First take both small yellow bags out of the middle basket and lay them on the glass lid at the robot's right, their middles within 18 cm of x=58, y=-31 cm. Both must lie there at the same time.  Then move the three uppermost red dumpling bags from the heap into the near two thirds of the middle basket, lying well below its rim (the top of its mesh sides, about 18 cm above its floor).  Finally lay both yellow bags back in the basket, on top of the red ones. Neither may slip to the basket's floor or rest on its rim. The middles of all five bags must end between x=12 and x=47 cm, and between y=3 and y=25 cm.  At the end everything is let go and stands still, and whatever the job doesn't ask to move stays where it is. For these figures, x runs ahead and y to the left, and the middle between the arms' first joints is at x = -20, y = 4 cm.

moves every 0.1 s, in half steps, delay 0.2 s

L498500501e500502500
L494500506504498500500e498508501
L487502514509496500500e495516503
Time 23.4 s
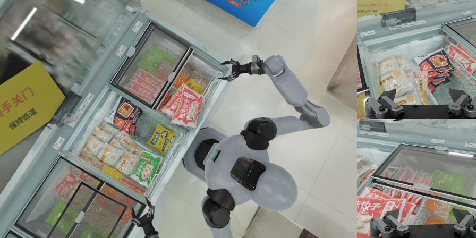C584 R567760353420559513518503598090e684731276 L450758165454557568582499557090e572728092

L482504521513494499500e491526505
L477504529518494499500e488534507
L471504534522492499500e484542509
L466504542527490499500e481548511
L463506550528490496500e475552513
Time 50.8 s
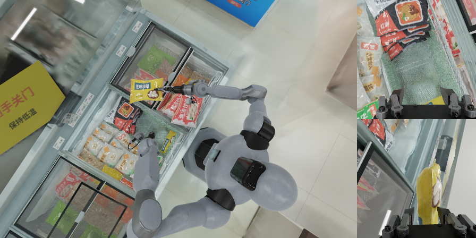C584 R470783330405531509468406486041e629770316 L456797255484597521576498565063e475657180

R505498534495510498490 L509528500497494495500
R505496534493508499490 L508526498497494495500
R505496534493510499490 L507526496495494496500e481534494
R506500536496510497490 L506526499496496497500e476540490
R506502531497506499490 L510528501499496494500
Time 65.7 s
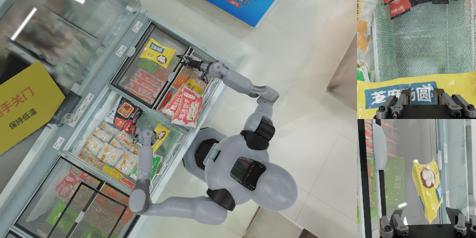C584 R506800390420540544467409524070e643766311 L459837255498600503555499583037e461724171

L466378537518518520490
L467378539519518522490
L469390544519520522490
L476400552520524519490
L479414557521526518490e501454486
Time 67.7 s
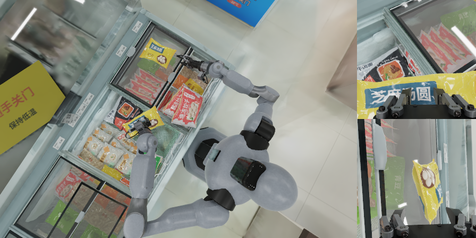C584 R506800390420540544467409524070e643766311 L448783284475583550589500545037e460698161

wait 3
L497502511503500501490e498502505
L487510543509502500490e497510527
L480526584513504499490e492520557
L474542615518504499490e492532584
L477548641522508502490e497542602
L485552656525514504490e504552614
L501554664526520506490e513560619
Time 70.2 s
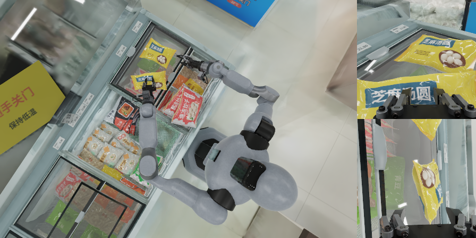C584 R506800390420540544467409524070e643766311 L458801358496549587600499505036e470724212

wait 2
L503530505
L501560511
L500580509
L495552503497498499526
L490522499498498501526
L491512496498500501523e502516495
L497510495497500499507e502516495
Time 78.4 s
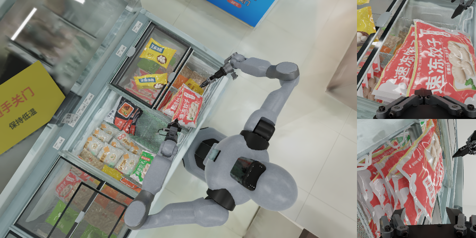C584 R547810341419531450474405484070e651723332 L506803286517575564596501473000e459705165

R503506494501496502500 L521508475496504500500
R502504495 L518508474496504500500e500482504
R501504497 L518506474496504500500e500478504
R502504495 L518506474495504503500
R502506495500498500500 L518508474495504503500
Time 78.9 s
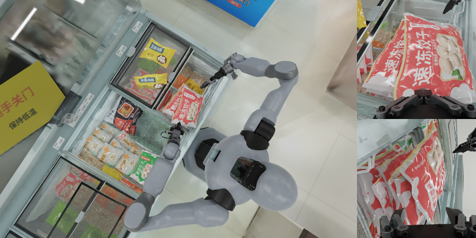C584 R547811340420531448475405482070e649723333 L510805280518577561596501471000e459703164

R501506493e490498508 L519508476
R500502496e489494508 L512506484
L510506485497502499500e501486506
L511506483496504500500e500482509
L513506482
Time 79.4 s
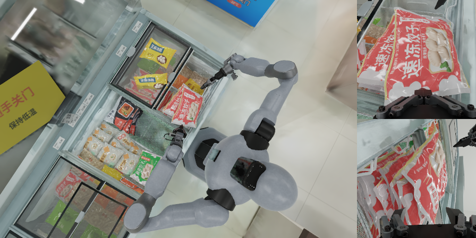C584 R548812339421531447474405482070e648722334 L514805275519579559595501468000e460701164

L513506482
L511506483496502502500
L510506485e500486509
Re490494508 L509504488
Re490494508 L508504486497502499500
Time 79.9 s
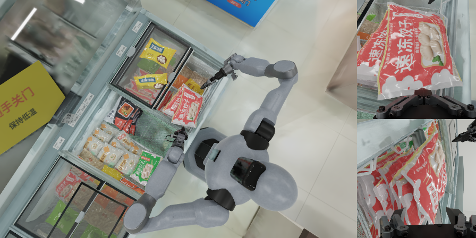C584 R548812339421531447475405482070e648722334 L517806271519580556594501466000e460699164

L508504489
L506504490
L506504490498502501500
L505504488e500488509
L506504490e501486511
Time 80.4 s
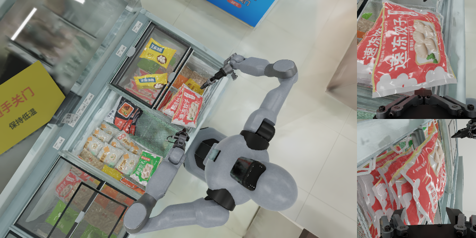C584 R548812339421531447475405482070e648721334 L519807269520581555594500465000e460698165

L506504490496502502500
L506504490
L504504491
Re490494508 L506504490
Re490494508 L506504490498502501500
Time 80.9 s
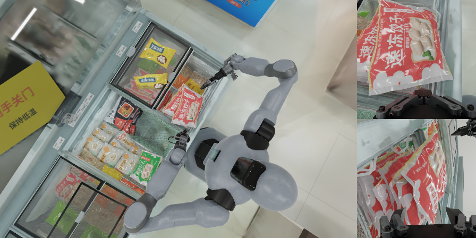C584 R548812339421531447475405482070e647721334 L520807267520582554593500464000e460695166

L506504490
L503504494
L501502497
hold
L499502498
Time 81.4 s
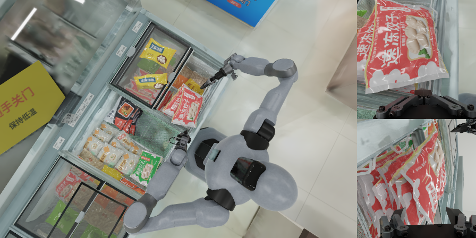C584 R548812339421531447475405482070e647720335 L522807266521582553593500463000e460695166

hold
hold
R496504497 L497514504
R494506494500498500500 L496524509
R492508490 L497530511
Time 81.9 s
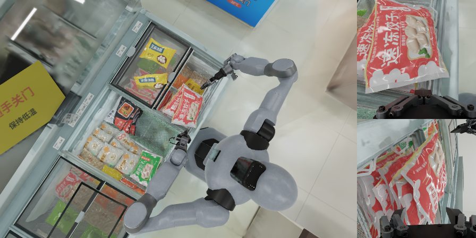C584 R548812339421531447475405482070e646720335 L522808265521582553593500463000e460695166

R492510490 L497530511
R492510490 L497530511
R492510489 L497530511
R492508489 L497530511
R493506492 L498522508
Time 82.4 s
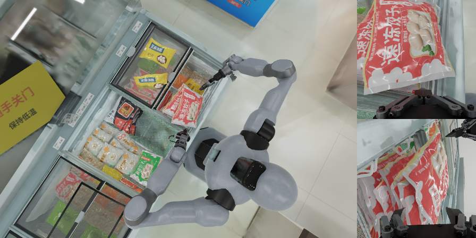C584 R546814337421531446475405482070e646722335 L521814268521582553593501463000e459699171

R494504494 L501514513
R492502493 L505512522
R491502491 L506510528
R492500493497500499500e489498506 L504506520
R493500495e490496508 L496502523
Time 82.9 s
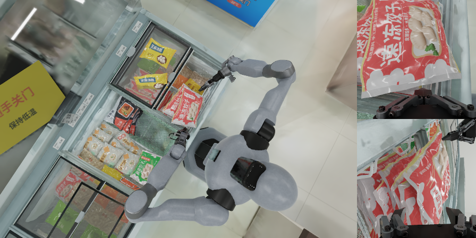C584 R545815335421531446475405482070e646723335 L521819272520582553593501463000e459703176

R495502496 L491500525
R494502494 L491496533
R493502495 L490494535
R492500493 L488494536
R492500493 L488494536
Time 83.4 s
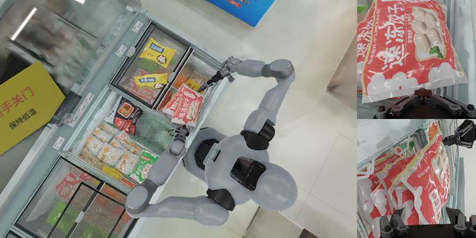C584 R543815334422531446474405483070e645722336 L520819277520583552593500463000e459703180

R492500493 L490492535
R492502493 L492492532
R493500495 L495494523
R495500496 L496494523
R496500497 L497494524
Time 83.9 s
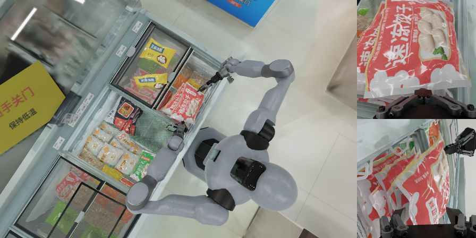C584 R542816333422531446474405483070e645723336 L517819283520583552593500463000e460703184

R496500497 L497492527
R496500497e492494507 L496492523
R496500497e492494507 L498492522
L498494522
L500492521
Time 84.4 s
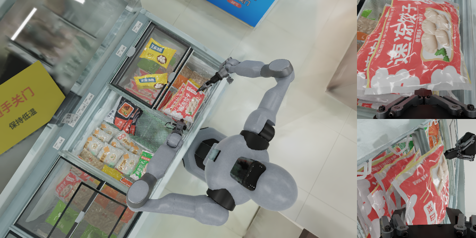C584 R541816333422531446474405483070e644723336 L515819287520583552593501463000e460703187

L501492518
R499500498 L502492517
L501492518
L501492518
L501492518
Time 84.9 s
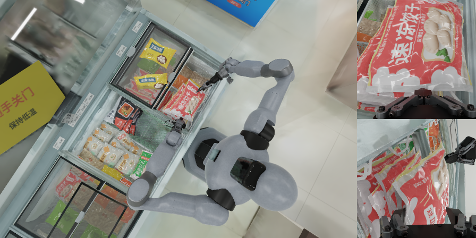C584 R542816333422531446474405483070e644722336 L514819289520583552593501464000e460703188

R497498499 L501492518
L502492517
L502492517
L502492517
L501492518
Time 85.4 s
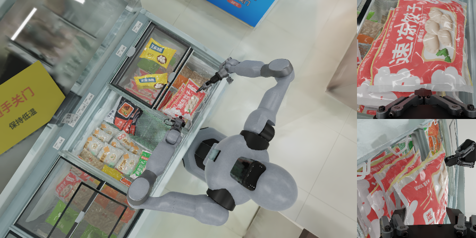C584 R541816333422531446474405483070e644722337 L513819292520583552593501464000e461703190

L502494517
Re492494507 L505494513
Re492494507 L508492510
L507492508
L507494508
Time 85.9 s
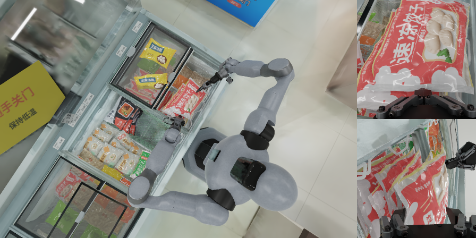C584 R541816333422531446474405483070e643721337 L512819294520583552593501464000e461703191

L506496506
L504498503
hold
hold
hold
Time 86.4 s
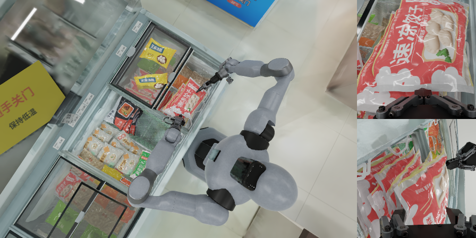C584 R541816333422531446474405483070e643721337 L513818294520582553593501463000e461703191

hold
R504496503
R508492507
R507486505500500500460
R506482503502498499460
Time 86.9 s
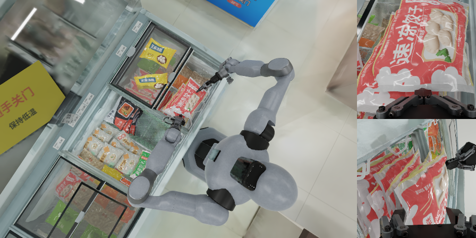C584 R541815333422531446474405483070e643721337 L513818295520582553593501463000e461703191

R503478501500498500460
R501478497500500500460
R506474499500500500463
R510468501500498500464
R516456509501500497466
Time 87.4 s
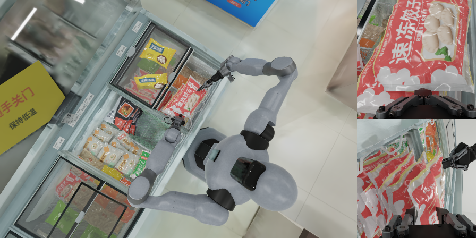C584 R542810334421530446475405483037e644717337 L513817295520582553593501463000e461703191

R522446515503500496468
R520454516503500496470
R516466512502500499473
R506480506500500500474
R499490503500500500474
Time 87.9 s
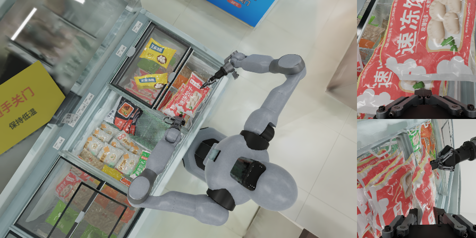C584 R546798336422531446474405483027e647707335 L513817295521582553593501463000e461703191

R496494500
R496492502
R496492505
R496492505
R497494504
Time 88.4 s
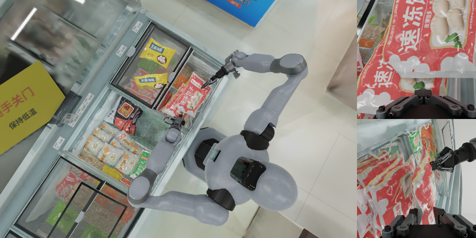C584 R547797336422532446473405482027e648705335 L513818295521582553593501463000e461703191

hold
hold
hold
L492462482499500498540
L482424462499500498540
L472422470505502504540
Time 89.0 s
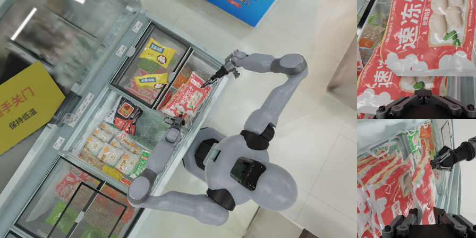C584 R546796336422531446474405482027e648705335 L513818295521582553593501463000e461703191

L479440478506504506540
L466458475505510513535e508442468
L445460475508514523523e510436469
L451470481507510521509
L455472481506510519500
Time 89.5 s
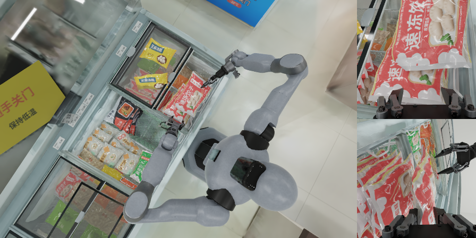C584 R546796336422531446474405482027e648705335 L506803286518582554591508459069e461690178

L449468478506514524500
L452470483506510519500
L455470481505510518500
L448466476507514521500
L454470482506512519500
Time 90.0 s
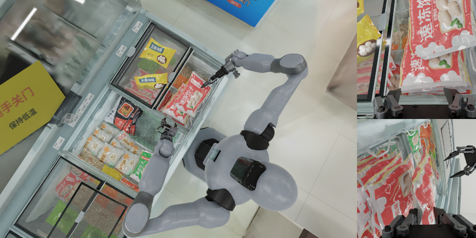C584 R546796336422531446474405482027e648705335 L493796282508581557582527450074e463680170

L453472480506510519500
L447466479508514523500
L453472480506510519500
L455472481506510519500
L449466478507514521500
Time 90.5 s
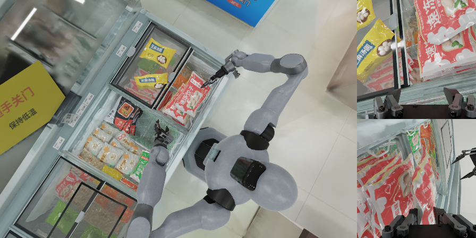C584 R546796336422531446474405482027e648705335 L480788277499578562569545444074e467673160

L454470479505510518500
L451470481506510519500
L447468479508514523500
L453474480506510519500
L458476482504506516500
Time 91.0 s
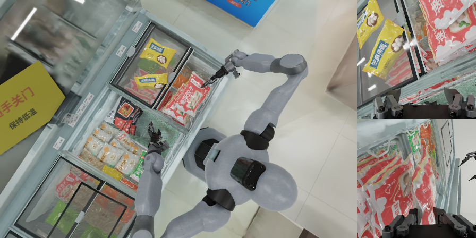C584 R546796336422531446474405482027e648705335 L470782273493574566554559440074e470669152

L463476486506508515500
L464478488505506513500
L469482490503504510500
L476484493503504510500
L483490494501504506500
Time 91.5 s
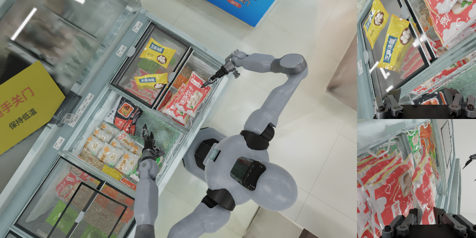C584 R546796336422531446474405482027e648705335 L460776268488570570540569439074e474668144

L486490496502502504500
L485490497503502505500
L486492496
L488492495502502504500
L487490498503502505500
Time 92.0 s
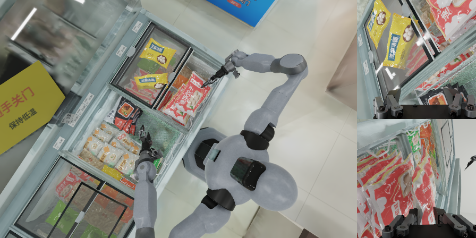C584 R546796336422531446474405482027e648705335 L456774267486568572533572439074e475667141

L489492497
L490492499502502504500
L493494499
L495494498
L497496499
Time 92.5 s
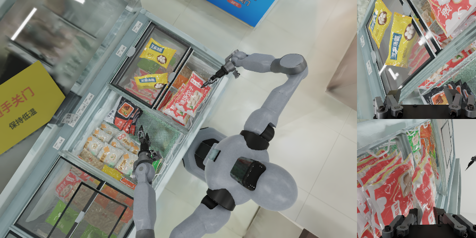C584 R546796336422531446474405482027e648705335 L454773266486567573530573439074e476667140

L498496501
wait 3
R482476487498502501490
R464450476
R461458471496504500490
R469484473495508498490
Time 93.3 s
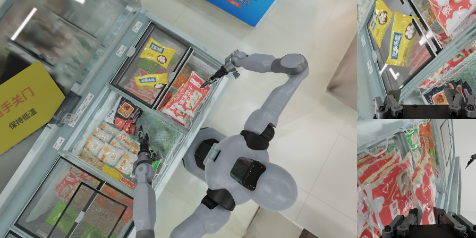C584 R544793335421531447473405483027e648703335 L453772266485566573530574439074e476667139

R478502476495508496490
R478502476494508497490
R478504476494508497490
R478504476494508497490
R484504479495508496490
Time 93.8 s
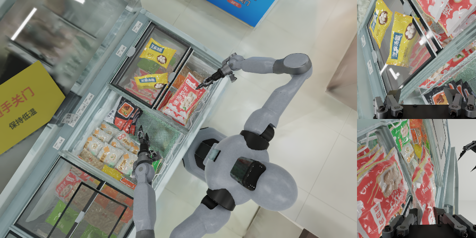C584 R536789331418530452471405490027e650700334 L453772266485566573530574439074e476667139

R482502480495508496490
R481504478494508497490
R478504476494508497490
R479506475494508497490
R478504473494508497490
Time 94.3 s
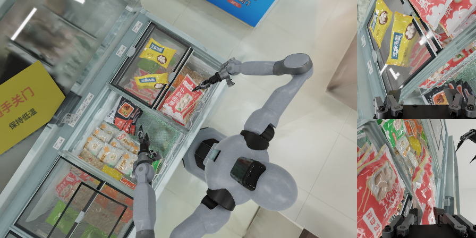C584 R530789328414530458468405497027e650699333 L453772266485566573530574439074e476667139

R477504474493508495490
R482502476494506497490
R480500477495506498490
R478502476494508497490
R476504472494508497490
